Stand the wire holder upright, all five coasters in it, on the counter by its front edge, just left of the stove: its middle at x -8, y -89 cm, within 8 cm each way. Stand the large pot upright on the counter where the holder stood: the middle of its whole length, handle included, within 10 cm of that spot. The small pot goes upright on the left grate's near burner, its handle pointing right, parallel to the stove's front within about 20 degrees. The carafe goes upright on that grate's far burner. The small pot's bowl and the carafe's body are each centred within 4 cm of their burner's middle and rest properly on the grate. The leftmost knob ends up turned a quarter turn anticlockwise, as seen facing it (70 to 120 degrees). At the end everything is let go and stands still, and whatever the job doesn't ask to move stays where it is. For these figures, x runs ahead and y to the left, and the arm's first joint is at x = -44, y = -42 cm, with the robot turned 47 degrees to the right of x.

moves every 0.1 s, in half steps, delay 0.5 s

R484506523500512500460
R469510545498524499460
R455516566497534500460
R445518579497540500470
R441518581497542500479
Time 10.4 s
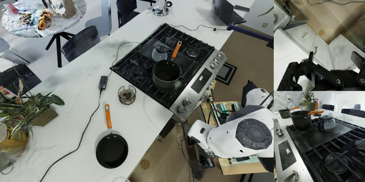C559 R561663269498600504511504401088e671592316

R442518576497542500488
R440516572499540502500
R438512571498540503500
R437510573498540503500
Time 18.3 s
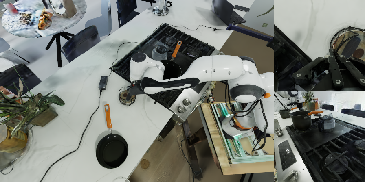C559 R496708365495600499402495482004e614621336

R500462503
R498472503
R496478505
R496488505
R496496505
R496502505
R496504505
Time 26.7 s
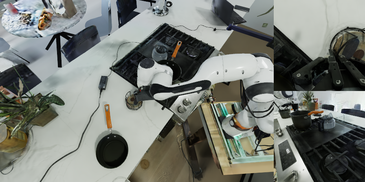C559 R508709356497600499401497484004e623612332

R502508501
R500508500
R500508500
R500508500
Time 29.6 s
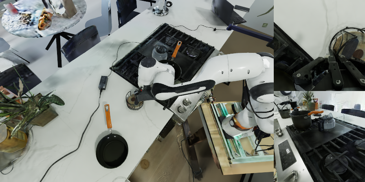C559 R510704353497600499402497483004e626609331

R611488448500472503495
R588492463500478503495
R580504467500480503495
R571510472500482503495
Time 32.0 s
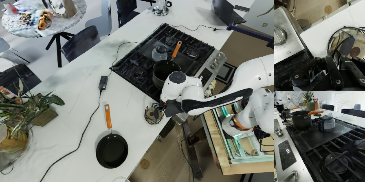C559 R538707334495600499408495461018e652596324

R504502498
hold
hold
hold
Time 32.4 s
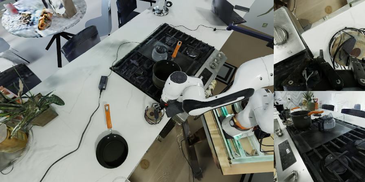C559 R539707334495600499409495459046e652595324

hold
hold
hold
hold
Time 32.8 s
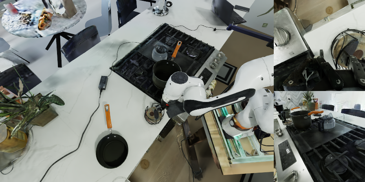C559 R540707334495600498409495458046e653595324

hold
hold
R500472500
R502444501
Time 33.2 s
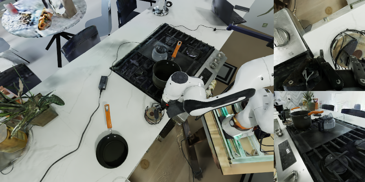C559 R540707334495600498409495459046e654595324

R503418505501492498500
R509402507501484496500
R512400520502470491500
R514404534503460490500
R513414551504452488500
R512422566507450488500
R511430576507448488500
R512434581510448487500
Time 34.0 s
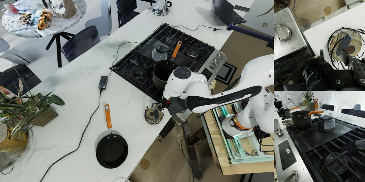C559 R540698334494600498411493454046e657594324

R511438586512448489500
R510440590513448490500
R510444590513446490500
R510448590514446488500
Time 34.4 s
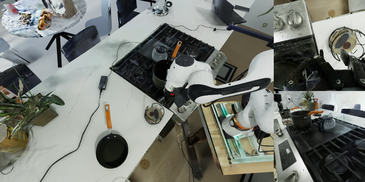C559 R541685340496600497424495435046e660594324

R508454586514450488500
R506460576513456490500
R504468569512462489500
R503480551510476490500
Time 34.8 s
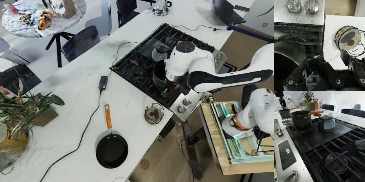C559 R542676351498600500444498417046e660594325

R501484547509484489500
R500488541509490489500
R500488541507492491500
R500488541507492491500
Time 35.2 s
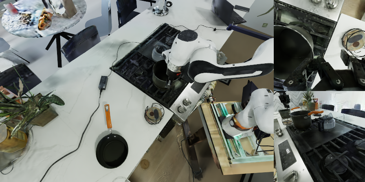C559 R543669361498600503467502406046e660594326

R502488542507494491500
R503488541507494491500
R502488540509496492500
R503490535507496491500
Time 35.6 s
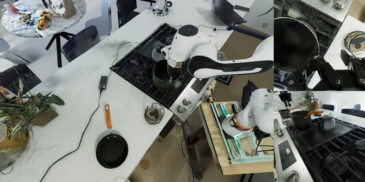C559 R544667365498600504476504403046e660594327

R502494530507498491500
R503496525507500491500
R501498524507500491500
R503498522507502491500
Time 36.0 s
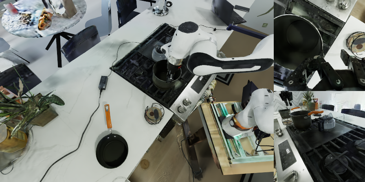C559 R544665368498600505480504402046e659594327

R501498521506502492500
R499498517505502494500
R497500510
R498500503
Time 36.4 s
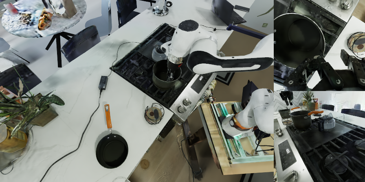C559 R544665369498600505481505402046e659594328

hold
R499498494
R501498496
R502498497
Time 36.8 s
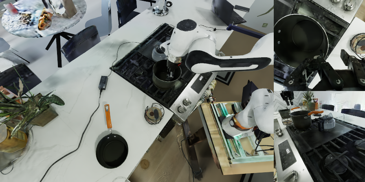C559 R544664372501600507482507402046e657594328

hold
hold
hold
hold
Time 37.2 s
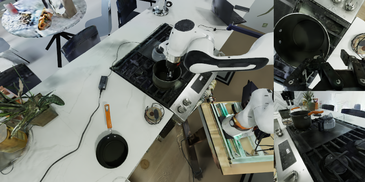C559 R544665372502600508482508402046e656595328

hold
hold
hold
hold
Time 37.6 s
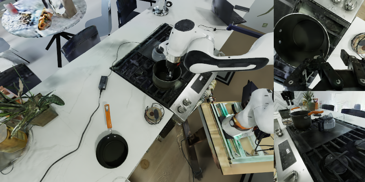C559 R543664372502600508481508402046e656595328

hold
hold
hold
R504502498
R503502500
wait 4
R496530502
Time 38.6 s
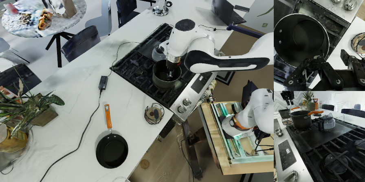C559 R544664372502600508481508402046e656595328

R492560504
R489586507
R485600509
R486600512
R484596513
R484578513
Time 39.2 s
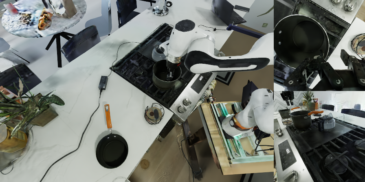C559 R544666372502600508481508402046e657595328

R484562513
R484538513502500504460
R486520512502500504460
R484510510502500504460
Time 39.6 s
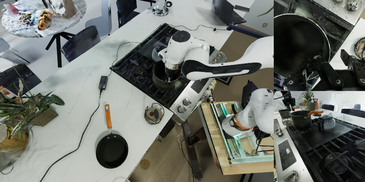C559 R545678372503600507482508402046e656595329

R484506510502500504466
R484506510502500504475
R484506510502500504484
R487506507500500503494
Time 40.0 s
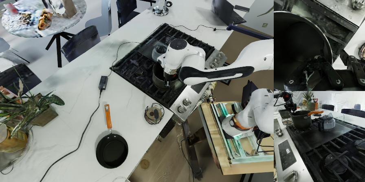C559 R545687372503600507482508402038e654595329

R491506505
R491506505
R491506505
R493506505
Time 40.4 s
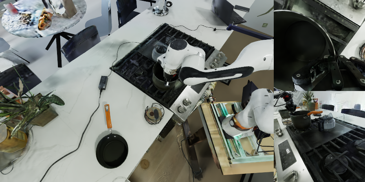C559 R544687373502600508482508402005e654595329

R495506503
R496506502
R496506502
R496486502
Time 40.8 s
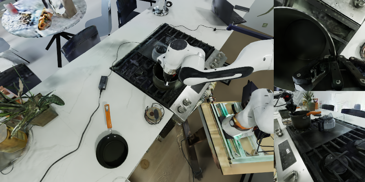C559 R544687373502600508482508402004e654595329

R496468502
R496450502
R497434500
R500434497
R502438494
R505446494
R508452493
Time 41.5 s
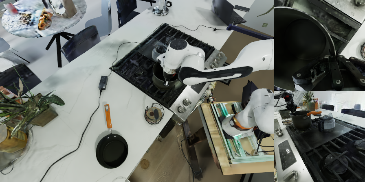C559 R543687374501600509481509402004e654595329

R508456493
R508460493
R509470492
R509484492
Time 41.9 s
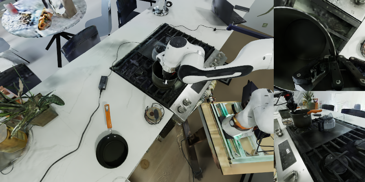C559 R542685374501600509481509402004e653596329

R509494495
R507502498
R506506499
R503506500
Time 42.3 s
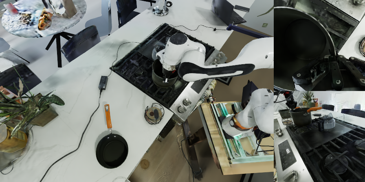C559 R542680374501600509481509402004e653595329

R503506500
R503506500
R501504498
hold
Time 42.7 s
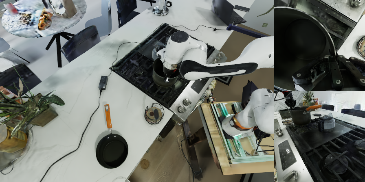C559 R543678373501600508482508402004e654595329

hold
hold
hold
hold
